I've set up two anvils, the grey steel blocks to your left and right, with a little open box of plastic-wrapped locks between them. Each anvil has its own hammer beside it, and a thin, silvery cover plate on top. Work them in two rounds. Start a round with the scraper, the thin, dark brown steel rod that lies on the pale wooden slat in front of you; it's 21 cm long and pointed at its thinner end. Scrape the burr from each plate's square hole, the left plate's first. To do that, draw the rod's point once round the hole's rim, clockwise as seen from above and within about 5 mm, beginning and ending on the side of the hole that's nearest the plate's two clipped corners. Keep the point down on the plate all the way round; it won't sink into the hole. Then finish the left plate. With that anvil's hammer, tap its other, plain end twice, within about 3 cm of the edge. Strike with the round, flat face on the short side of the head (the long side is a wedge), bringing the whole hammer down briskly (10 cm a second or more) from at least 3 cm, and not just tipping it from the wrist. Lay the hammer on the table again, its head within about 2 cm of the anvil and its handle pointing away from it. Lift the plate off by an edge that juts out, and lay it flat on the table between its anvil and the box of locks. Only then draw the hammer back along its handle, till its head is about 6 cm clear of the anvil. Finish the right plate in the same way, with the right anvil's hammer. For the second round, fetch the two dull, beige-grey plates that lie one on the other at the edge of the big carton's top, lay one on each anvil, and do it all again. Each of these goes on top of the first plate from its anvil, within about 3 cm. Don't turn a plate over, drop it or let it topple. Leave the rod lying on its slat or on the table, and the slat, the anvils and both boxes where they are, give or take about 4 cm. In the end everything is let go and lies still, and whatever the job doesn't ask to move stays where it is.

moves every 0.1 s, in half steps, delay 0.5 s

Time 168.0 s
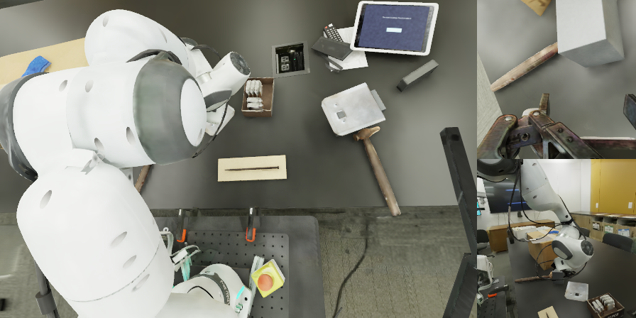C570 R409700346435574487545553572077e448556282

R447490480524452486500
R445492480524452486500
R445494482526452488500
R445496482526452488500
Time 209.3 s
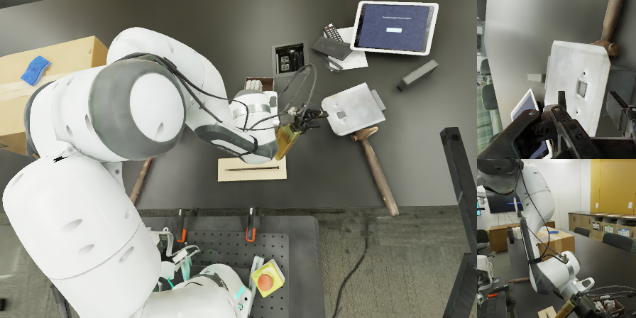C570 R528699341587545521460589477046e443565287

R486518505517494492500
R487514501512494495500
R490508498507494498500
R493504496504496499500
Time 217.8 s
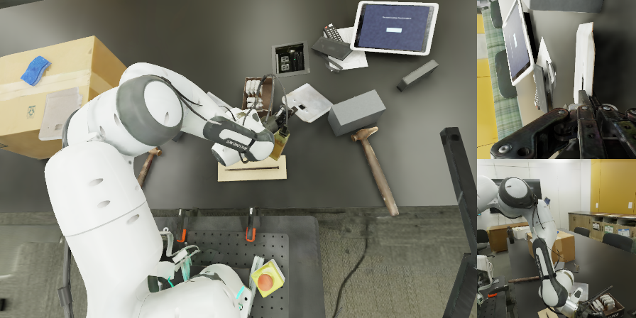C570 R509721363569539560470592474005e433587295

R493508504
R493506502
R493504502
R493504502
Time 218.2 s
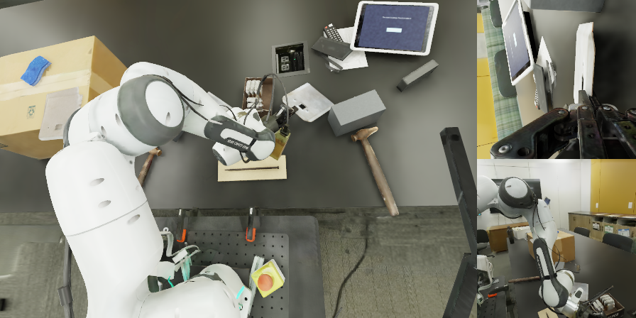C570 R509721364569540561470592473005e434587295

R494504500
R496502501
hold
hold
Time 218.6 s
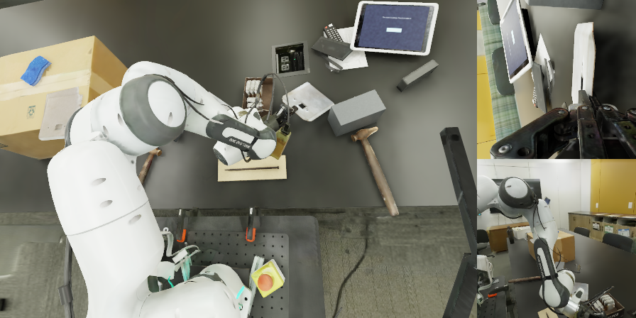C570 R509722364568541561470591473005e434587295

hold
hold
R498500500500500500530
R498500500500500500530
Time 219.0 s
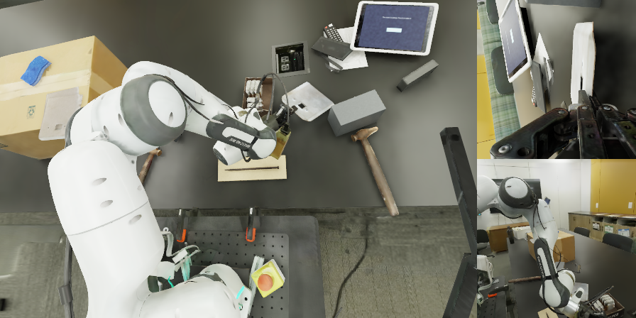C570 R508722364568541561469591473005e434587295

R500498500500502498527
R510490501503502497518
R516486502503502495510
R515486500503504495500
R514486502503502495500
R510488501
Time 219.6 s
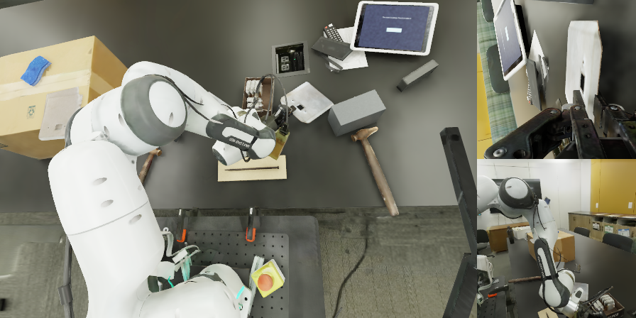C570 R506724364566543561468590471025e434587295

R506490500
R502494499
R499496498
R499498498
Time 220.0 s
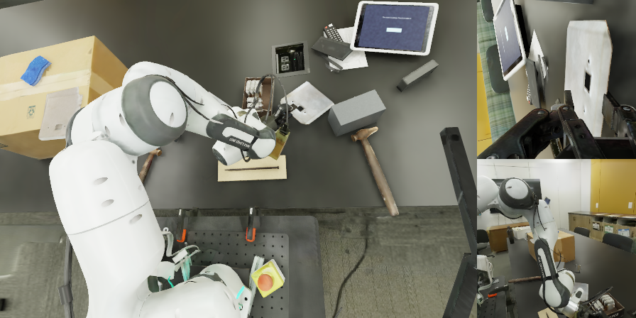C570 R508723364567542561469591472035e435587295

R497500497
R495510495495500505500
R493522494489500510500
R491532494486500515500
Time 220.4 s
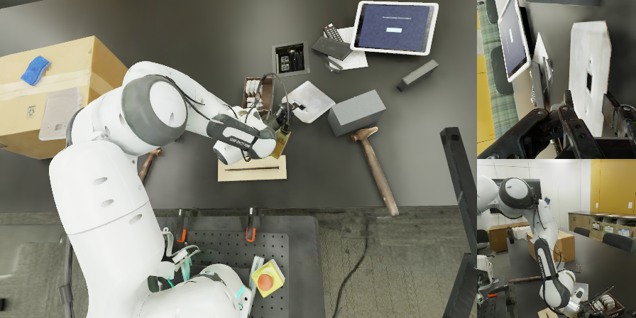C570 R509722365568541561469591473035e435587295

R493540494483500518500
R496538499483500518500
R497536503485498519500
R495534505485498517500
R495530505488496515500
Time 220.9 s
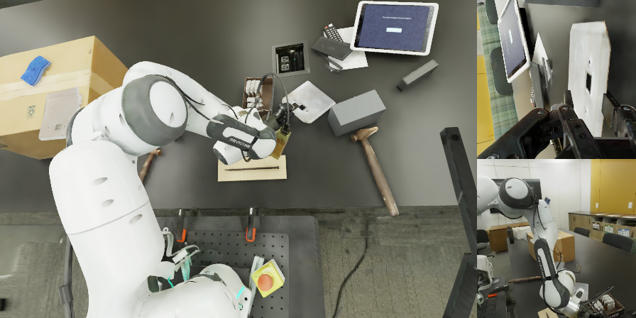C570 R508723364568543560468590471035e435587296

R488524499491496512500
R479518493493496511500
R472514487494496509500
R470510482494496507500
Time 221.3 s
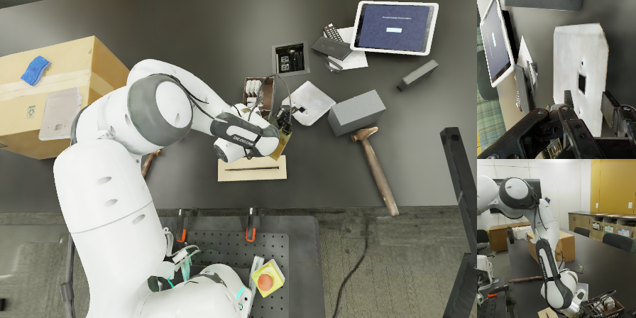C570 R508727362565550556462586467035e437587296

R467500477494498507500
R465490475497498505500
R469462478497498505500
R473436483
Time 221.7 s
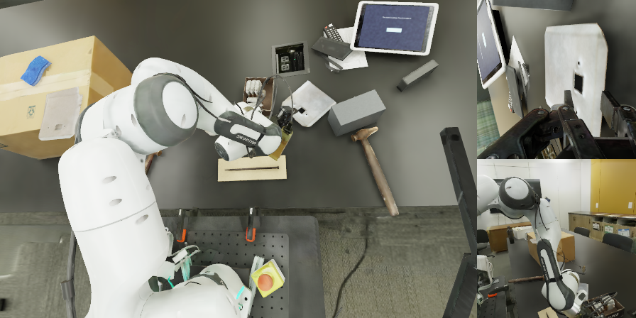C570 R506729362564553556460585465035e438587296

R479412484494502500540
R486398482488504497540
R491394471475510494539
R492396459465514491530
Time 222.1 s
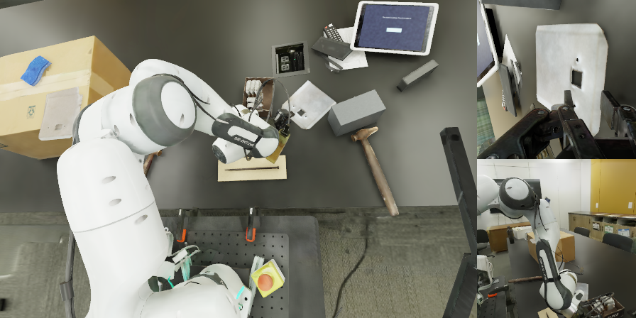C570 R504730359563555555460584463035e437586295

R497402446458516495522
R501410438457518499513
R512422429457518508500
R521430425458520512500
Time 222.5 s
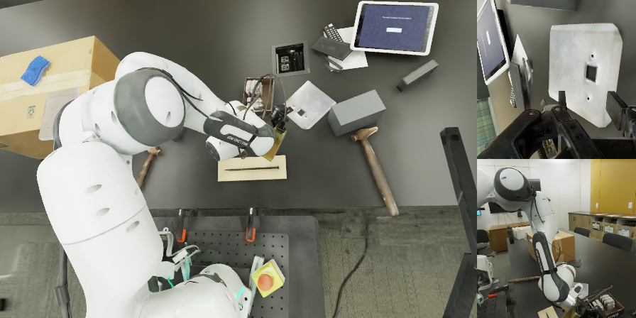C570 R503719359566554552462584461055e436577292

R530440423461520517500
R538448425464520520500
R545458431469518525500
R551464437472518528500
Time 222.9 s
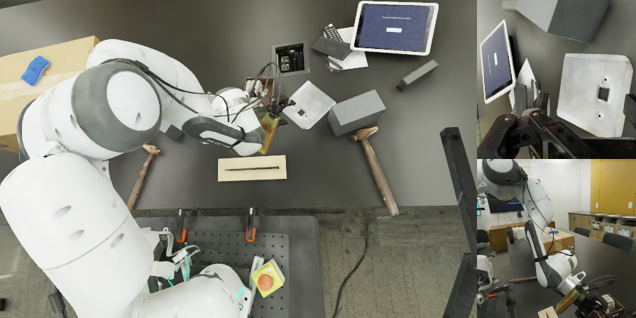C570 R506706352574558532462577449076e435566287

R556470442476518529500
R554476450478518531500
R555480456481518532500
R557484461484518531500
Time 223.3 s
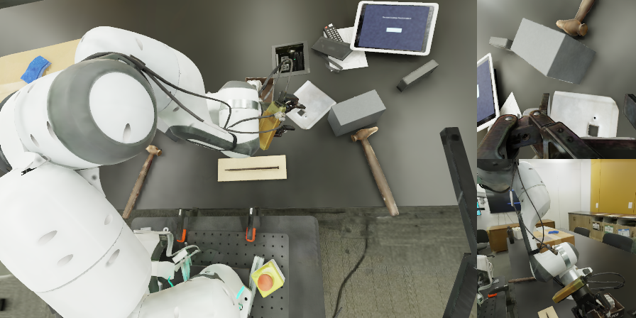C570 R515698340575566507450562440076e441557283

R564486467488518530500
R571488473490518531500
R573492480494518531500
R577496482495518534500
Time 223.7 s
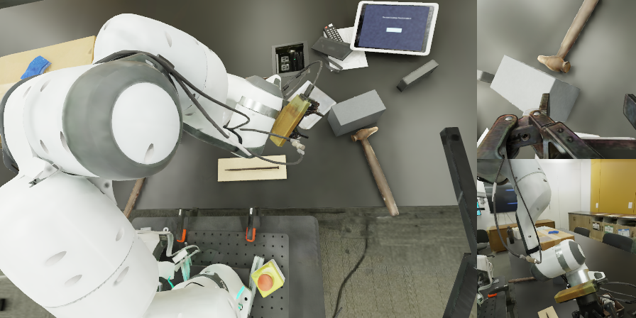C570 R526696330565575488436546439076e452553279

R580500487499516535500
R583506492503516536500
R585516497510516535500
R586528501514518535500
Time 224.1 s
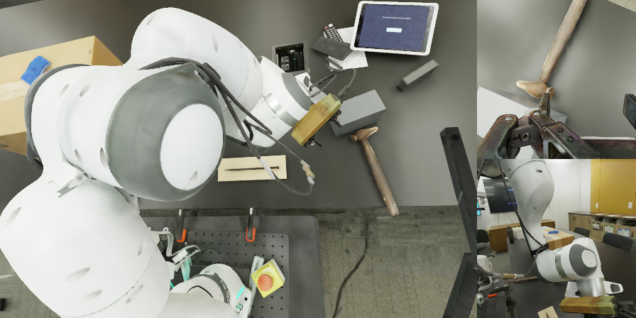C570 R535697323552582477424533444076e462552277

R587540508520518534500
R590546513523518533500
R589552516528518528500
R588556520531518524500
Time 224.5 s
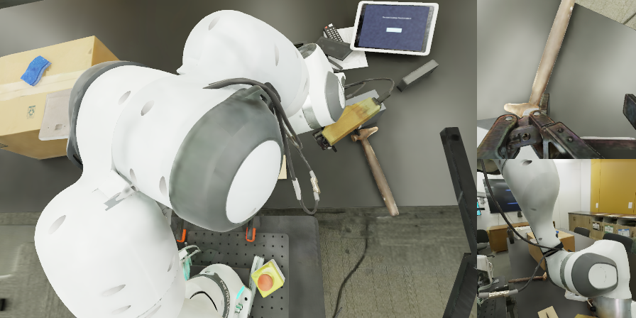C570 R547698317530591472413515453076e477554272

R581566521532518519500
R577572524535518515500
R565580527533516508500
R557586527531516502500
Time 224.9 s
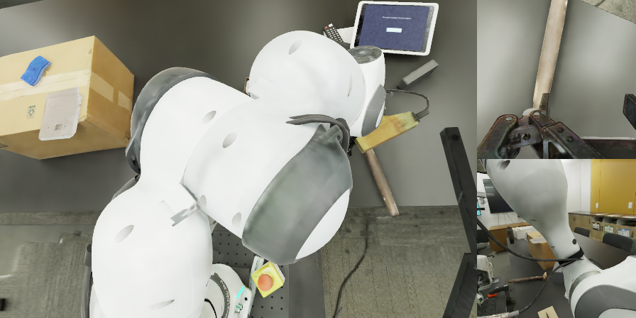C570 R558705314511597478407502464076e491560268

R544584528523510498500
R536576530517506496500
R533556531514504495500
R533544533512502493500
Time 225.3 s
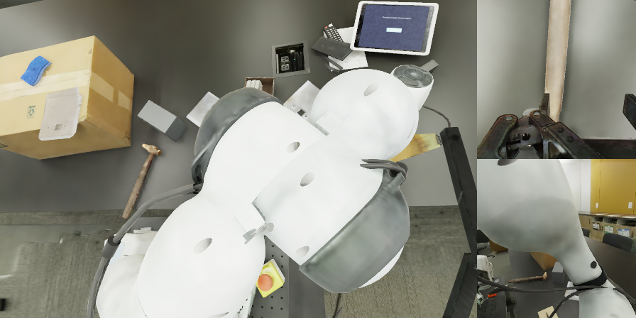C570 R564714312499599489404496473076e501567264

R536532530510500492500
R534526527510500492500
R535516525510500492500
R533512525510500492500
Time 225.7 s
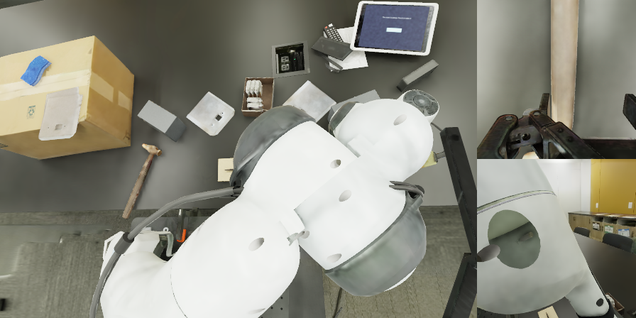C570 R566727312497600495403495478076e507576263

R533512523510500492500
R531512522510500492500
R531510522508500492500
R531510522508500492500
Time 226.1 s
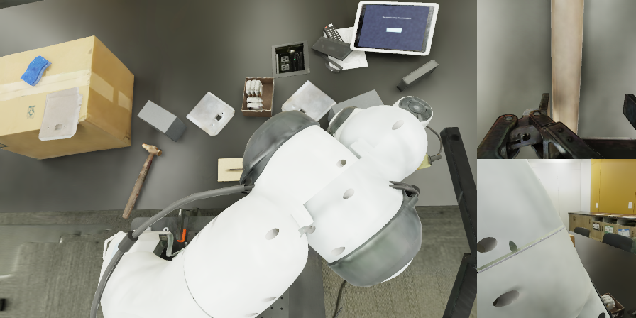C570 R566733313497600496403496478076e509581264

R531512522508500492500
R531508522508500492500
R531502522508500492500
R531498522508500492500
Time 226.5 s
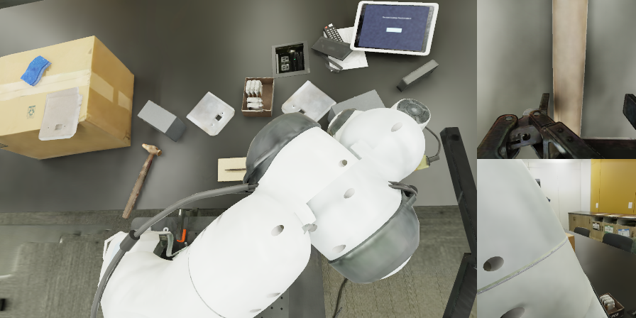C570 R566735313497600496403496478076e509584265

R532494521508500492500
R532494521508500492500
R530494520508500492500
R525496517508500494500
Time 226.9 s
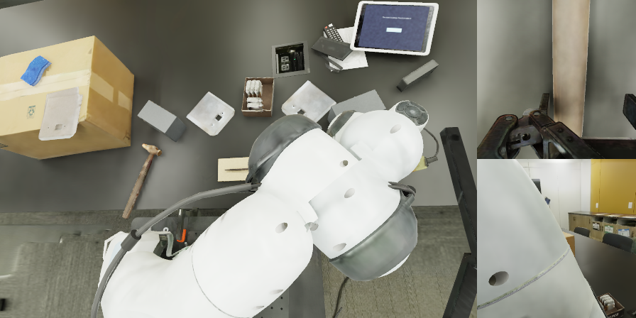C570 R566737313496600496403496478076e510585265

R516498508
R510500502
hold
hold
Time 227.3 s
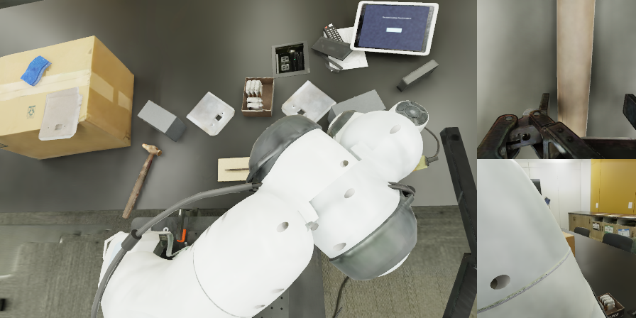C570 R568737315498600498402498478076e510586265

hold
hold
hold
hold
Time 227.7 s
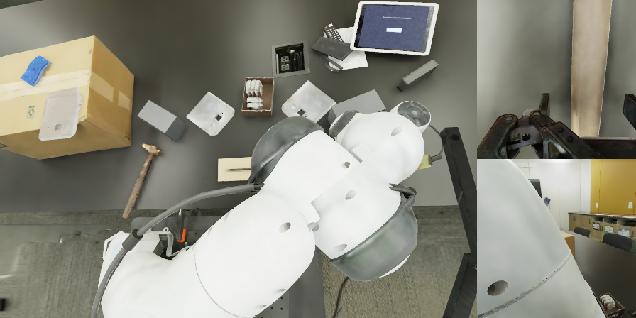C570 R570736316500600500402500478076e510586265

hold
hold
R500500498498500500460
R500500498498500500460
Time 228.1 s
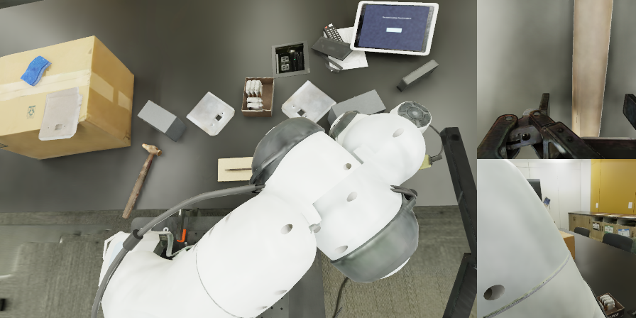C570 R570736316500600500402500478076e510586264

R500500498498500500460
R500500498498500500460
R500500498498500500460
R500500498498500500460
R500500498498500500464
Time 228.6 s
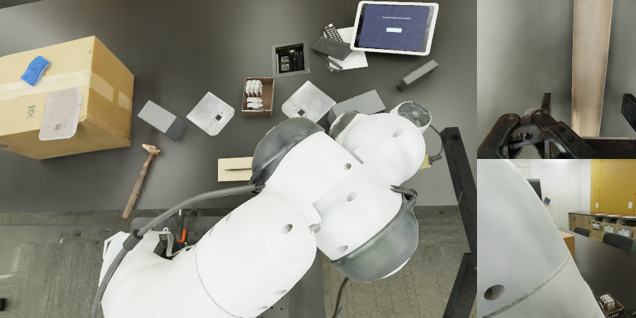C570 R570736316500600500402500478064e510586264

R499500498498500500471
R499500498498500500471
R499500498498500500471
hold
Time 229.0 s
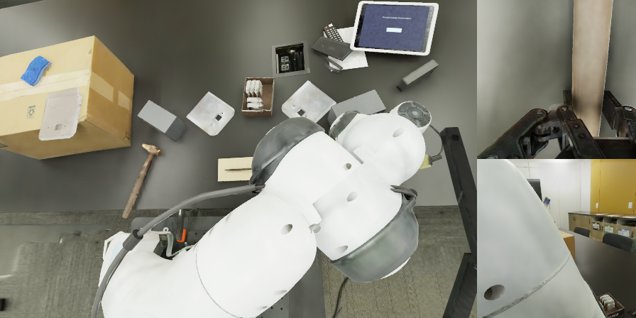C570 R570736316500600500402500478030e510586264

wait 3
R501476490
R503454482
R508454461
R510454445
R508458444
R506466446
R501472455
R499474463
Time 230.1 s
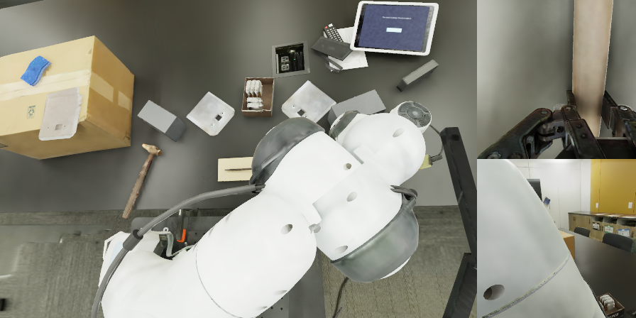C570 R571736315500600500402500478030e511585263

R499480473
R499482481
R499486487
R500484492
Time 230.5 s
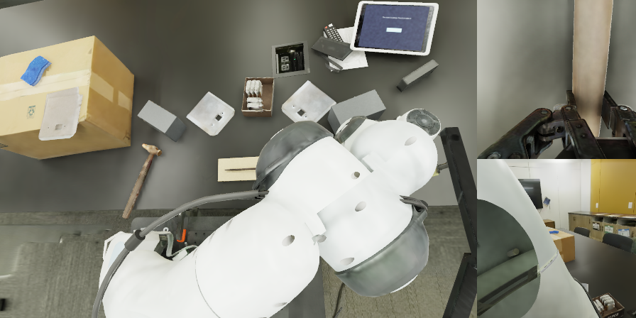C570 R573735308499600499402499479030e512584261

R500490494
R501494494
R501496494
R501496494
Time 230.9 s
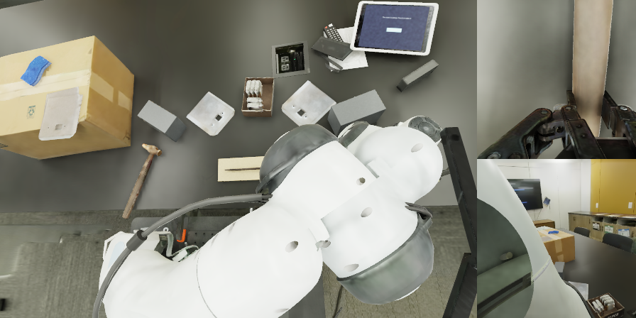C570 R573736305499600499402499479030e513584260

R501496494
R501496494
R501496494
R500496494
R500494494
R500494494
R500494494
R500494494
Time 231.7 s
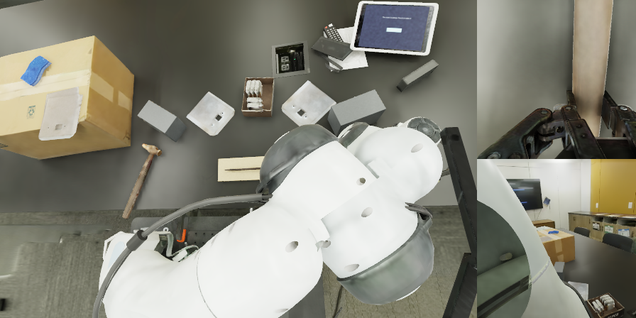C570 R573736305500600500402500478030e513584260

R500494494
R499494496
R499494498
R498494500
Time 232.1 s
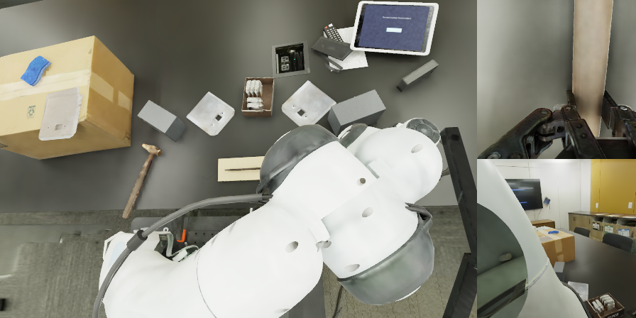C570 R573736305500600500403500478030e513584260

R497494503
R499494506
R500494506
R500494506
R499496506
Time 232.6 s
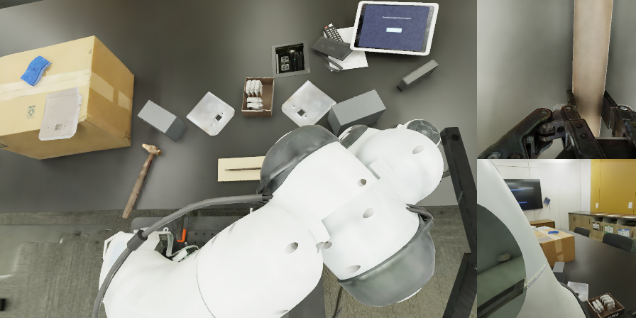C570 R573737304500600499402500478030e513583260

R499498506
R497500503
R497500503
hold
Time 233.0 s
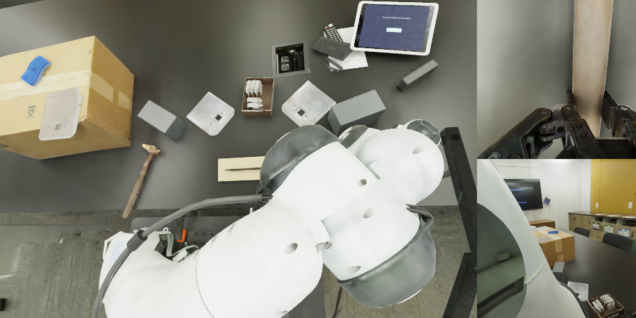C570 R573736304501600499402500478030e513583259

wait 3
R498502500500500502524
R498502500500500502524
R498500500500500502524
R497504497500500502517
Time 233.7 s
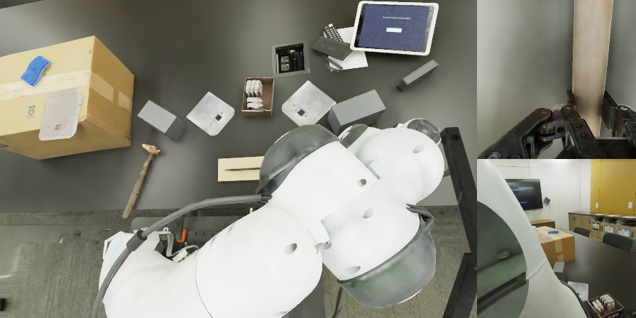C570 R573736304501600500403501478030e513583259

R495508497500500502508
R495512497
R497512497
R498510500
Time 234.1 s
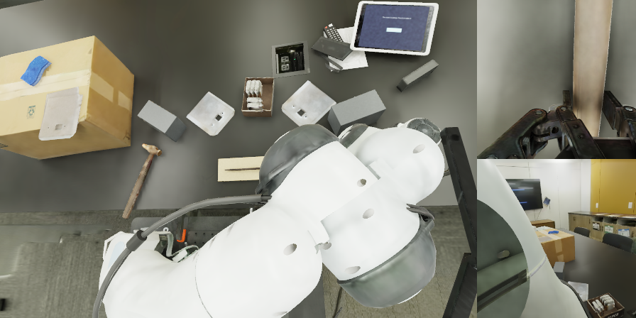C570 R573734305501600500403501478050e513582259

R500508500
R502508500
R503508503
R503506503
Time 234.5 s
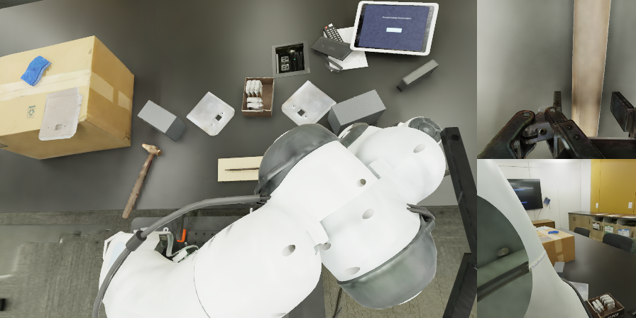C570 R573735304500600499403500478054e512582259

R503464505500502500492
R501422504500504498492
R478394507492516498494
R449378506484530498500
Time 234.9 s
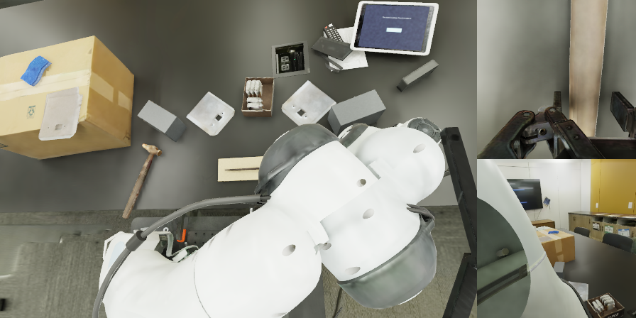C570 R572735304500600499403499478054e512582259

R418382504476542496500
R402392504472550495500
R393406499473554493500
R392416493475556494500
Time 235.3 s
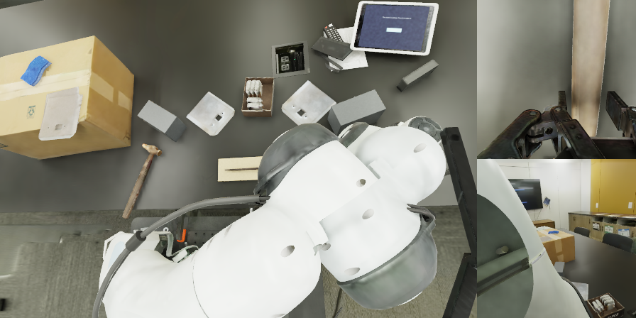C570 R573731305501600499402500479046e510579260

R396426486479556495500
R401432483481554493500
R426446481485542494500
R424450483485542494500
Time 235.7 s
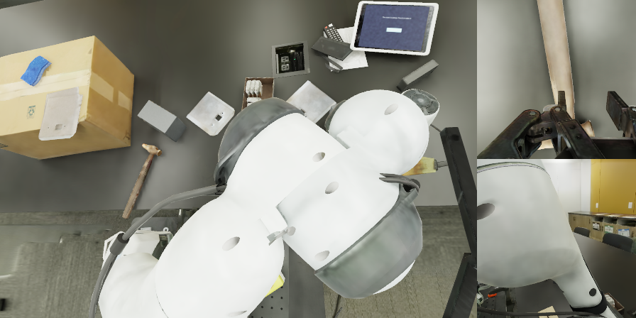C570 R560716309500599486400500502047e499566266

R418452483485544494500
R427458486487540495500
R419456487487540495500
R412456488487542495500
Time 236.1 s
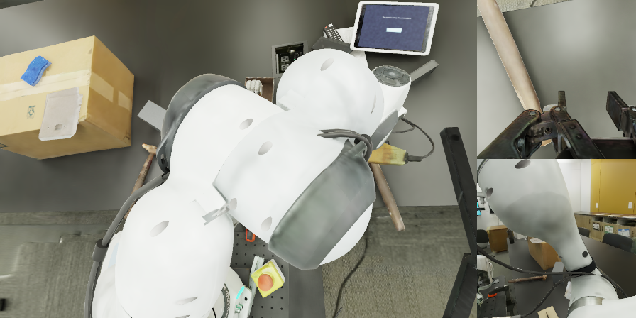C570 R547709309498597477403504524047e489559270

R421458488489538495500
R414460488489540493500
R410460487487542493500
R415462486487540495500
